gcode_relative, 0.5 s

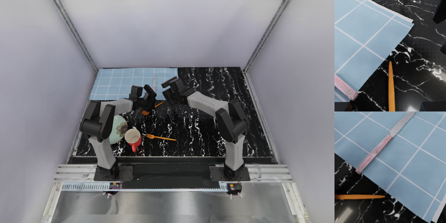R 417 -3 69, 57 41 -71, 59 -81 0, 44. L 413 120 12, 45 -61 -65, -81 -59 0, 21. Camera -116 9 853, 51 1 -86, 0 -100 -1

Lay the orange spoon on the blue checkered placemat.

T1 G91 G1 X0.0 Y0.0 Z0.0 A0.0 B0.0 C0.0 S44.4
T2 G91 G1 X-0.2 Y0.6 Z-1.0 A0.3 B-0.2 C0.1 S0.0
